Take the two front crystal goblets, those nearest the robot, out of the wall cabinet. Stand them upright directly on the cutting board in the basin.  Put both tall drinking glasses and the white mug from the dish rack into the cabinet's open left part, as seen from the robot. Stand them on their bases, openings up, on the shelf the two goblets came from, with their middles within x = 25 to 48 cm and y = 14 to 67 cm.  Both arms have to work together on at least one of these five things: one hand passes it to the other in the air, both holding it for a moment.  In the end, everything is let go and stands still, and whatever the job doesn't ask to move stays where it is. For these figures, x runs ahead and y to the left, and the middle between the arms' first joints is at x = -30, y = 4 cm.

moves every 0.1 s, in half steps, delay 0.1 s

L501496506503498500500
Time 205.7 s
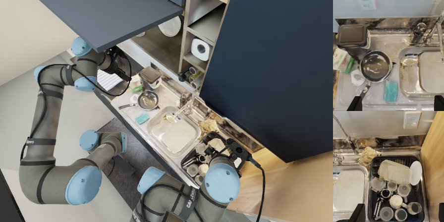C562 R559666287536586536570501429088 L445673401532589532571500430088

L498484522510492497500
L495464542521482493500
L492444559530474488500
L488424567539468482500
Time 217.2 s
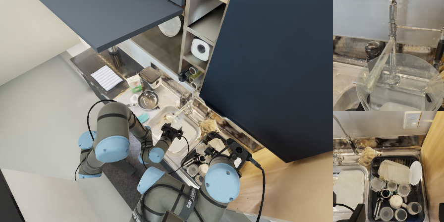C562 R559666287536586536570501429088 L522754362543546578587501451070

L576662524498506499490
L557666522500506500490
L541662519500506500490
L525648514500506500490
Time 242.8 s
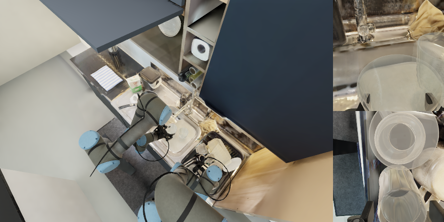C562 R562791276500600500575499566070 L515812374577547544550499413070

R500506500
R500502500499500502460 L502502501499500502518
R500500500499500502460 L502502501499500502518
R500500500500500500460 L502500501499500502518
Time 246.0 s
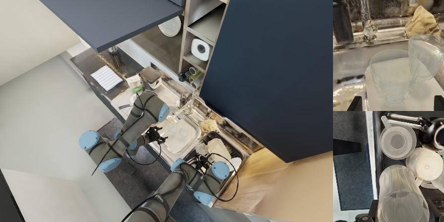C562 R562764276500600500575500566057 L500803366577547544550499413088

R502490501 L492496497
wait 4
L502500501
L506498505497496500500
L514494511496494502500
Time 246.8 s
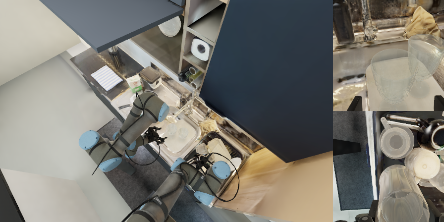C562 R562762277500600500575500566057 L499802365577547543550498413088

L522488517494490501500
L530484521493488502500
L535476520493486502500
L541466519493484502500
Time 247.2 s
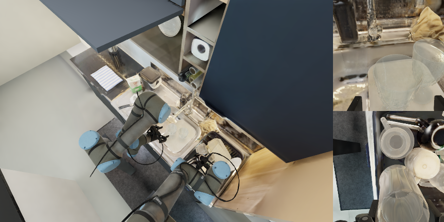C562 R562762277500600500575500566057 L503800368573550546556496417088

L545456517493482502500
L547444511493480502500
L548432504496478502500
L544418496497478500500
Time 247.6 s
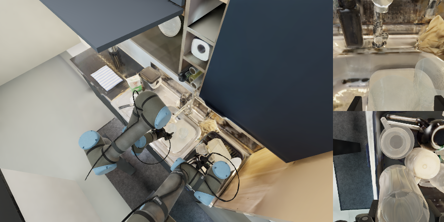C562 R562762276500600500575500566057 L510792370566554552565494424088

L540406488498476499500
L534394479498476499500
L526384470502476497500
L518374464504478495500
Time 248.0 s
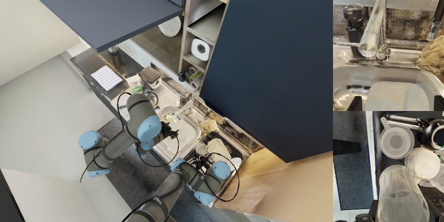C562 R562762276500600500575500566057 L517776368557555561576493435088

L508370458507480495500
L499368453506480492500
L490368451509482492500
L483372454507484491500
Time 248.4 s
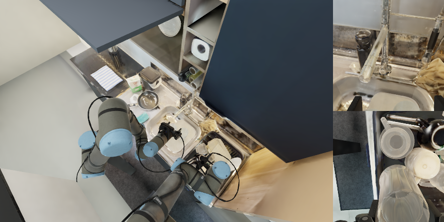C562 R562762276500600500575500566057 L518753360550551570583493445088

L476378456507486491500
L472390461507488491500
L473404463507490491500
L477422471506492492500
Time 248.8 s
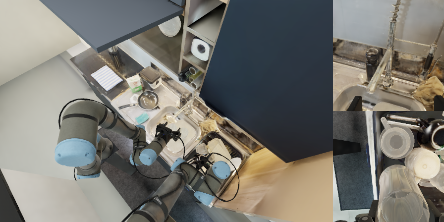C562 R562762276500600500575500566057 L513732352546545576587491452088

L482440478505494494500
L489462489504496495500
L497482495
L500494500
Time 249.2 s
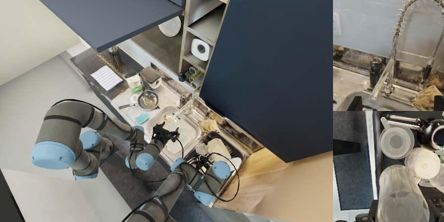C562 R562762276500600500575500566057 L510722349545541579589490455088

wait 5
L502498501
L505496507496500502500
L509494515492500501500
L513490525486498502500
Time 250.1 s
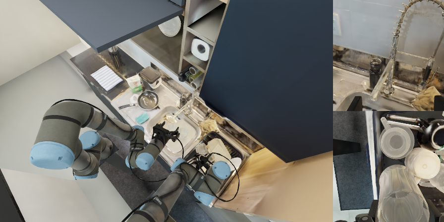C562 R562762276500600500575500566057 L510721349545542579589489455088

L514488534483498499500
L514482541477498500500
L511478547473498499500
L507470549471496498500
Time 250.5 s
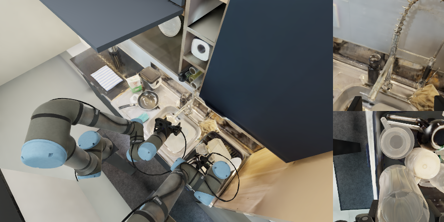C562 R562762276500600500575500566057 L513719356544551574589484458088

L499464550467494497500
L490458548464494494500
L480450545461494492500
L470444538460492489500
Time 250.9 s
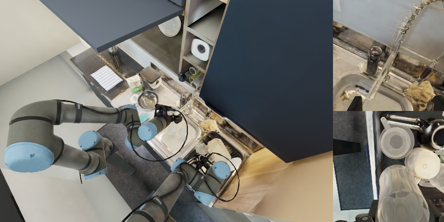C562 R562762276500600500575500566057 L512712365543565562590473465088

L459436529459490488500
L452428519457490487500
L445422505457490484500
L441416492455488480500
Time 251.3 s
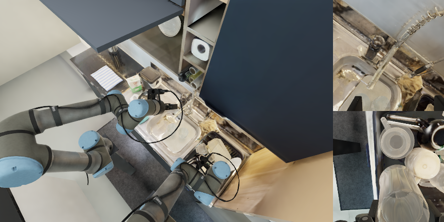C562 R562762276500600500575500566057 L505700369546576546589459480088

L439412477457486477500
L439408465459486475500
L441408452460486474500
L447408441461486472500
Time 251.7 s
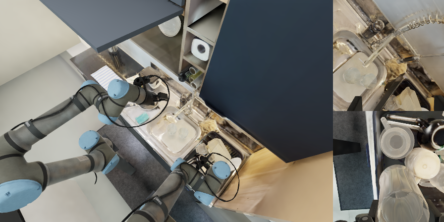C562 R562762276500600500575500566057 L494684365554579529582443500088

L455410434464486472500
L462412429467488471500
L470416428469488471500
L478424427474488472500
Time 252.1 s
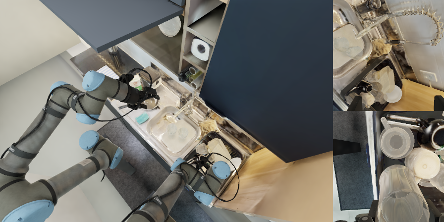C562 R562762276500600500575500566057 L486667353566573516570432521088

L485432432477488474500
L490440439480490477500
L494448447483490479500
L499460456487492485500
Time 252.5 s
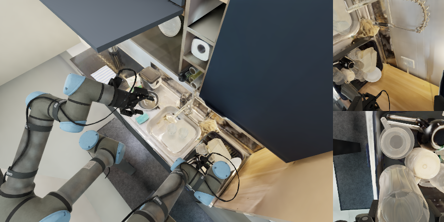C562 R562762276500600500575500566057 L483655341576563511556426536088

L500472467491494488500
L500484480495498493500
L499494492
hold
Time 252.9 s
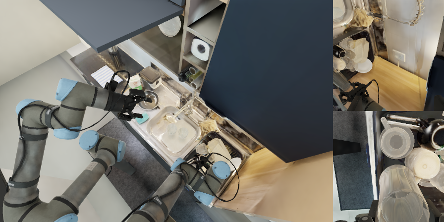C562 R562762276500600500575500566057 L483650335580559511550424541088

hold
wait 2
R499494512504500501490
R496478548516498500490
R489452598534496496490
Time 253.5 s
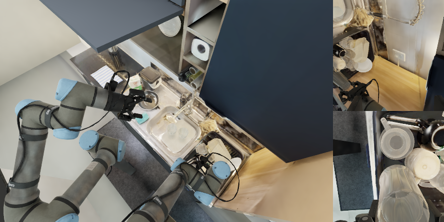C562 R562762278500600502575499566057 L483650335580559511550424541088

R480420649551492494490
R461384680565488495490
R437348697574482500490
R407310699583476501490
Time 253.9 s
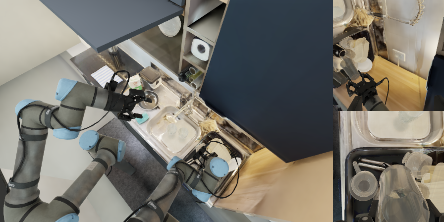C562 R557746304501594534571475566057 L483650335580559511550424541088

R377280683588468505490
R350258649588460508490
R397340582555472505490
R387336554552470505490
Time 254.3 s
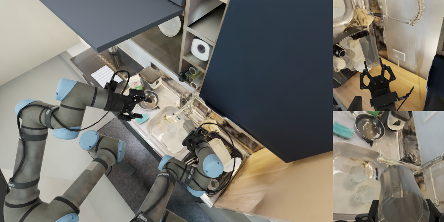C562 R535708335487564576560444558057 L483650335580559511550424541088

R367324530556464506490
R320270516572450508490
R337304481562452505490
R363342461550458504490
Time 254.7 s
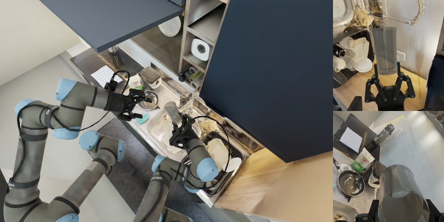C562 R510675340465533588550427547057 L483650335580559511550424541088

R395386459539466502490
R433430468524478501490
R471468485510490500490
R491488495
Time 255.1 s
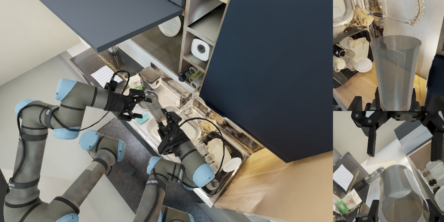C562 R493656333448513585543418538057 L483650335580559511550424541088

R498496499
hold
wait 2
R491492498
R484484495
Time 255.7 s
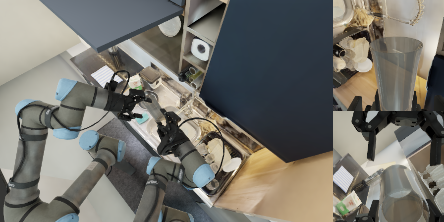C562 R492655333448513584542418539057 L483650335580559511550424541088

R477480494
R477480494502500501490
R477482494
R478482493
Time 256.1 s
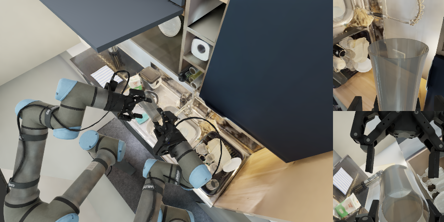C562 R488652332447512584542418538057 L483650335580559511550424541088

R478484493
R477484494502498501490
R479484494
R482484494
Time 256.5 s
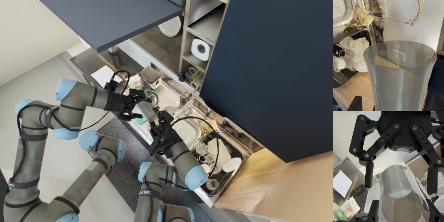C562 R484649331447511584543418538057 L483650335580559511550424541088

R488488493
R491490495
R496496499
hold
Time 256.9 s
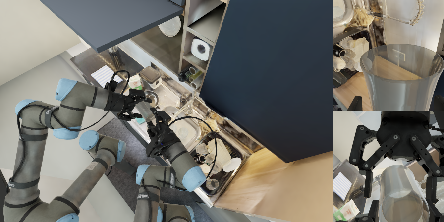C562 R482647330447511584543418537057 L483650335580559511550424541088

hold
hold
L500500500500500500460
L500498500500500500460
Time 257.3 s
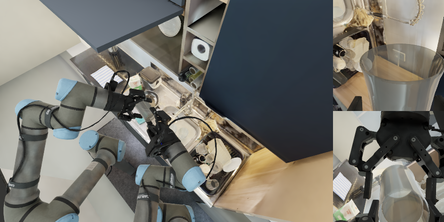C562 R482647330447511584543418537057 L483650335580559511550424541087

L500498500500500500460
L500498500500500500460
L502500501498500499460
L502500501498500499460
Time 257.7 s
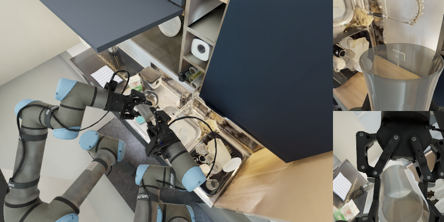C562 R482647330447511584543418537057 L483650335580559511550424541062

L500500500500500500460
hold
hold
hold
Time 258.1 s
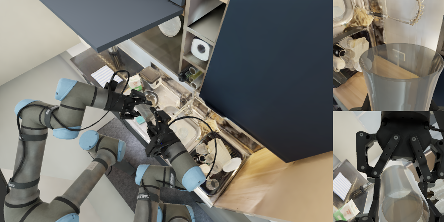C562 R482647330447511584543418537057 L483650335580558511550424542062

hold
hold
R498500499500500500531
R498500499500500500531
R500500500500500500531
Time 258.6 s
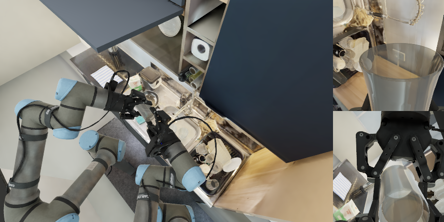C562 R482646330447510584543418537060 L483650335580558511550424541062

R503500500498500499524
R503500500498500499512
hold
hold
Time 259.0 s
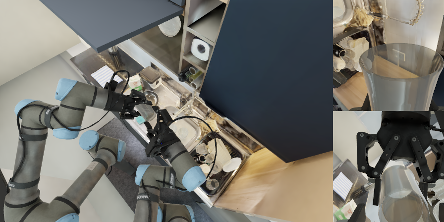C562 R482647330447511584542418538088 L483650335580558511550424541062

hold
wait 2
R517516514496506499500
R565562546484520495500
R639634579464540487500
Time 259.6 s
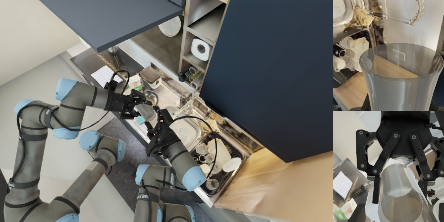C562 R484648331449513585543418538088 L483650335580559511550424541062

R719714588445558480500
R660658552458540485500
R694696518448544485500
R736752464431550484500
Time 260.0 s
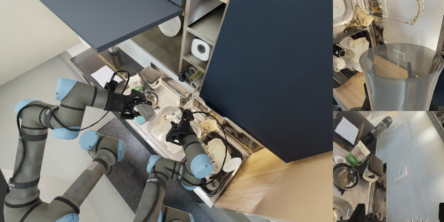C562 R515678344476541588547426547088 L483650335580558511550424541062

R711722465439544487500
R697732401433538491500
R695758333421538497500
R669726346431534497500
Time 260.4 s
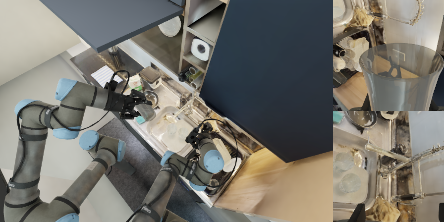C562 R553721332502575567557444560088 L483650335580558511550424541062

R620700315432526505500
R592694280432522513500
R576666306440518512500
R535622329453512514500
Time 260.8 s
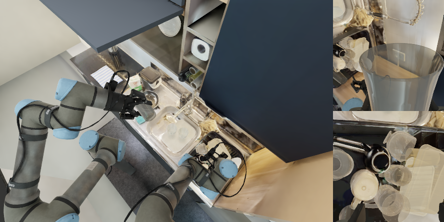C562 R578761295508597524570477567088 L483650335580558511550424541062

R513596350460508515500
R511596346462508516500
R502540433484502508500
R500510484
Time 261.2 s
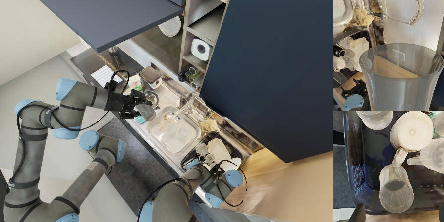C562 R581778269500600501575499567088 L483650335580558511550424541062

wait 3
L502500507
L503496525509502502490
L505490555519502502490
L507482585532504505490
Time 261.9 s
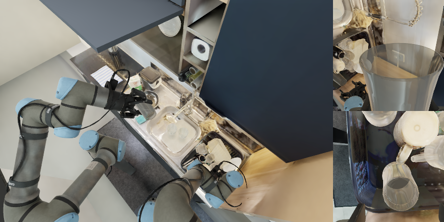C562 R581779268500600500575500567088 L483649338580558512550423539062

L508476613539506505490
L508474636547508509490
L505472656555508510490
L501470671560506514490
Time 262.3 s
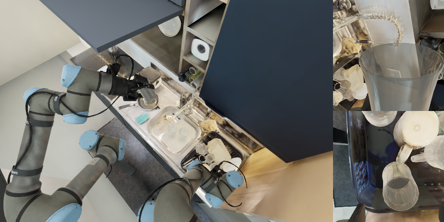C562 R581779268500600500575500567088 L484645359579557524555418516062

L494470683565506518490
L489472692565506521490
L483476697568506523490
L475478697569504526490
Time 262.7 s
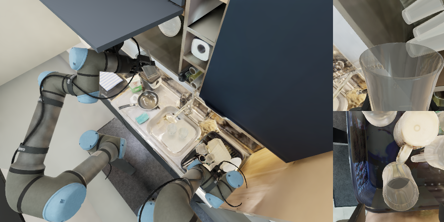C562 R581779268500600500575500567088 L483640392574552543564425480062

L469482692568502530490
L462486684564500532490
L458490673559500531490
L454492659557498532490
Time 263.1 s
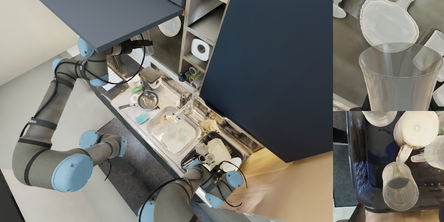C562 R581779268500600500575500567088 L478637427566542562575453453062

L455496642552496531490
L454498624546494529490
L457502603537496524490
L463502583530496521490
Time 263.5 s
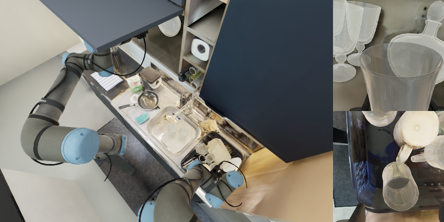C562 R581779268500600500575500567088 L470636452557531576582484445062

L473502560522496517490
L482500536514496511490
L490500515506498505490
L496500505
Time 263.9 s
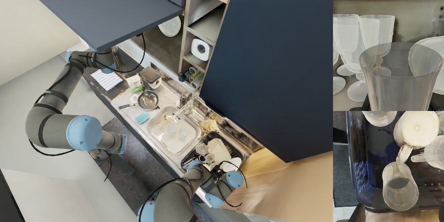C562 R581779268500600500575500567088 L465636462553526581584500445062

hold
hold
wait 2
R499508502500500500487 L500506500
R500516503500500500487 L500512500
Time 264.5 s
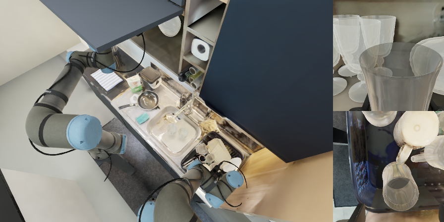C562 R581779268500600500575500567087 L465636462553526581584500445062

R501522506500500500488 L500516500
R499524504 L500516500
R499526502 L500518500
R498530499 L500518500
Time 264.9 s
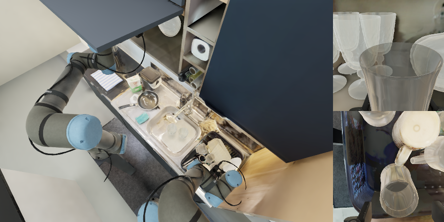C562 R582782269500600500575500567075 L465638462553526581584500445062

R498532499 L500514500
R498532499 L500508500
R498526499 L500506500
R498520499 L500506500
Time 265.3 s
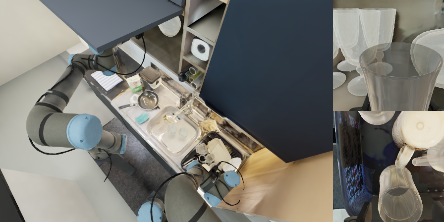C562 R582788269500600500575500567075 L465640462553526581584500445062

R498514499 L500506500
R498514499
R498510499 L500502500500500500527
R498506499 L500500500500500500527
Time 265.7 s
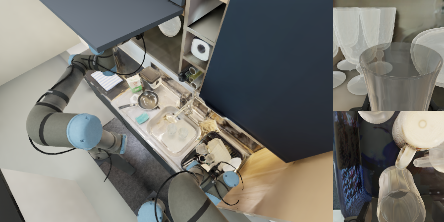C562 R582791269500600500575500567075 L465641462553526581584500445062

R498500499500500500460 L500500500500500500527
R498500499500500500460 L500502500500500500522
R498500499500500500460 L498502496500500500509
R500500500500500500460 L497502495
